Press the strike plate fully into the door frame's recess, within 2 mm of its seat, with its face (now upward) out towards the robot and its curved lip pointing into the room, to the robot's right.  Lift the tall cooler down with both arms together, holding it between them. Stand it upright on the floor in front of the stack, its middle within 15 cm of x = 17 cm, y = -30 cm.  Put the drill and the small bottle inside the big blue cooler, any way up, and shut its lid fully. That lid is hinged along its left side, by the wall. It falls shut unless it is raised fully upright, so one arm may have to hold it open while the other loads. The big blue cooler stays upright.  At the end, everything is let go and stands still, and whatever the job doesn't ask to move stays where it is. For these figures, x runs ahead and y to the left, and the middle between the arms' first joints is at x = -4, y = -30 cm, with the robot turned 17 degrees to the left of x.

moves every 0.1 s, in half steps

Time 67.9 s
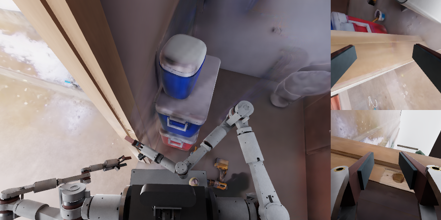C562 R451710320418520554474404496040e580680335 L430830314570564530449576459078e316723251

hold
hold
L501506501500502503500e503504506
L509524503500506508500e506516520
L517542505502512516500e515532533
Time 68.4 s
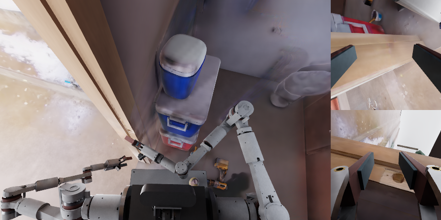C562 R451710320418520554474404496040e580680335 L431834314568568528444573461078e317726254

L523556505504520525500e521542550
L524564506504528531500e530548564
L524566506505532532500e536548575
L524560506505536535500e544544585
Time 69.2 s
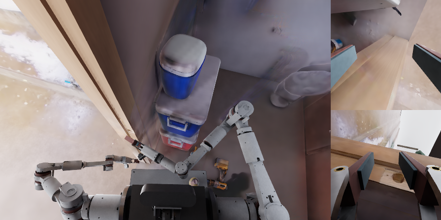C562 R451710320418520554474404496040e580680335 L434857316533594507406533506078e334741284

L498510511504524523500e535508550
L499504507502514513500e524504530
Le507502510
hold
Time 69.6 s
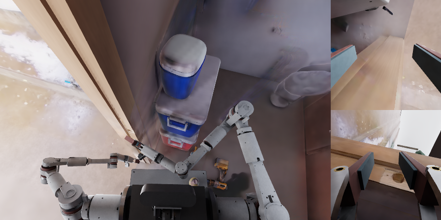C562 R451710320418520554474404496040e580680335 L434858317526596505404525515078e338742291

hold
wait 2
L501510501e504502504
L506536503497494497500e512506511
L507568501494486495500e520512519
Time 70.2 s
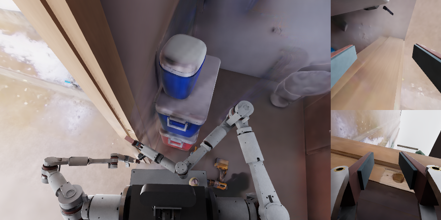C562 R451710320418520554474404496040e580680335 L435864318527596505404527511078e340743292

L504592498493484490500e528516523
L494606495493484490500e532518527
L487606493493484493500e538518530
L481596493493488493500e538518527
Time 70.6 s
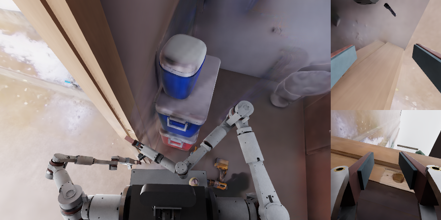C562 R451710320418520554474404496040e580680335 L434885317534594503406534497078e347747298

L478582491493492493500e533516523
L479558494496494496500e526512516
L484534496e516506509
L492514500e507502504
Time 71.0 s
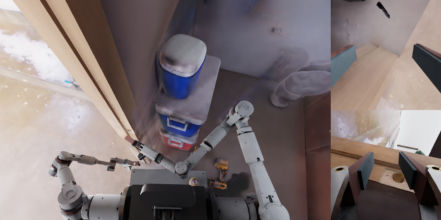C562 R451710320418520554474404496040e580680335 L430896316537593502407537493078e351749301

hold
hold
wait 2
L501508496497500497500e510500510
L507530484493500496500e529510519
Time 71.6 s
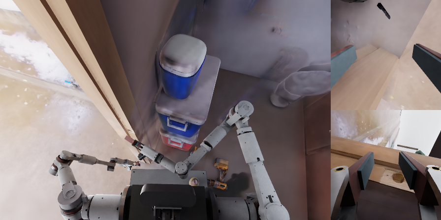C562 R451710320418520554474404496040e580680335 L431898315538593501408538493078e354750303

L509554476490498496500e549524524
L512568470487500493500e567534528
L510572471486504495500e583536529
L515564473484504493500e590536527
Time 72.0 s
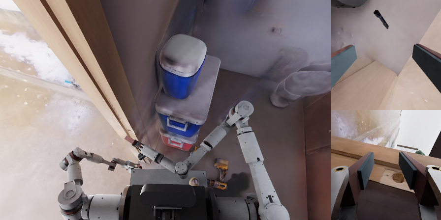C562 R451710320418520554474404496040e580680335 L434911310543590492410542488078e368756308

L518550484487506493500e588534520
L518536492490508496500e578528513
L518522498491508495500e564522508
L513512501494506497500e538514503
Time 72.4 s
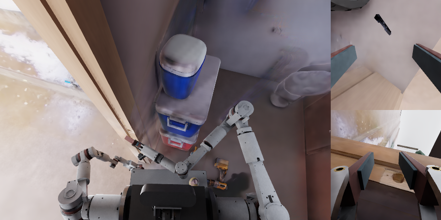C562 R451710320418520554474404496040e580680335 L437918309546587483411545488078e383762311

L503506500e516504501
hold
hold
hold
hold
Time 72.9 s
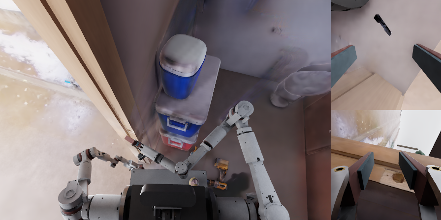C562 R451710320418520554474404496040e580680335 L438918309546587482411545489078e385762311

L507504493496494502460
L514508488490488502460
L517508485487488502460
L514510485487488502460
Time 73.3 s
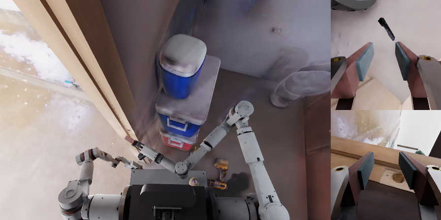C562 R451710320418520554474404496040e580680335 L440920306547586479412542478027e389764311

L515510487487486502467
L515510487489488500481
L508506491494494500500
L505506491493494502500
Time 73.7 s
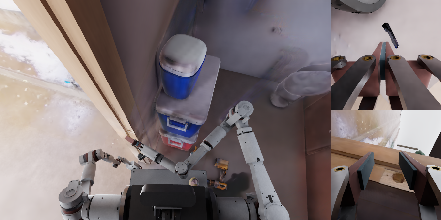C562 R451710320418520554474404496040e580680335 L443921304548585477414540468000e393767310

L512504490490490502500
L511506491493492502500
L508506491494494500500
L508506491493494502500
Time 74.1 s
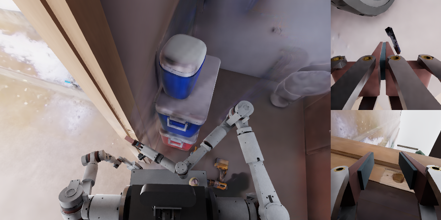C562 R451710320418520554474404496040e580680335 L445923302549584475416537461000e396768308

L508504494493492502500
L508504494494494500500
L503502494
L503504497499498501500
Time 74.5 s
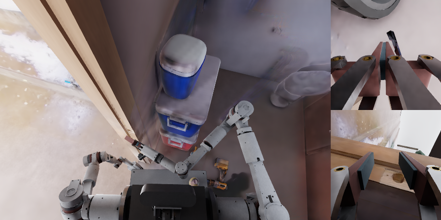C562 R451710320418520554474404496040e580680335 L447923301549583474417535456000e398770307

L504506498497496500500
L505504494
L503504494499498501500
L503504497497496500500
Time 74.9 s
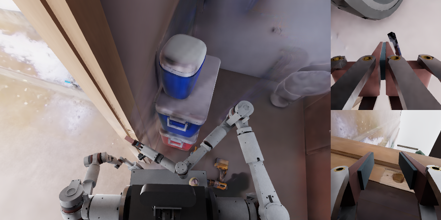C562 R451710320418520554474404496040e580680335 L447924300550583473418534454000e399771306

L504504498
L501504499
L501504499
L501504499
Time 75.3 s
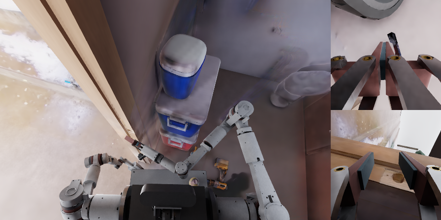C562 R451710320418520554474404496040e580680335 L448925300550582473419534453000e399772305

L501504499
L501504499
hold
L500504500
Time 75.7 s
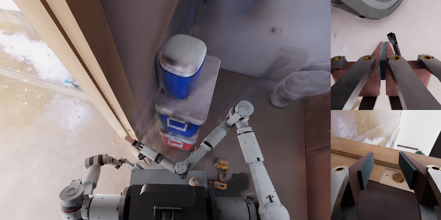C562 R451710320418520554474404496040e580680335 L448926300550582473419534453000e400773304

L500506500
L501506499
L501504499
L501504499
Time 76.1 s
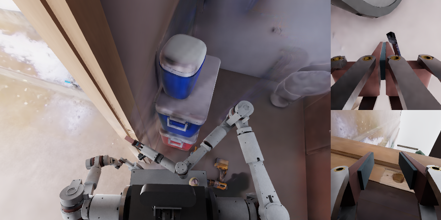C562 R451710320418520554474404496040e580680335 L448927300550582473419534453000e401774302

hold
hold
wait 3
L493502507503502503500
L488502513506504503500
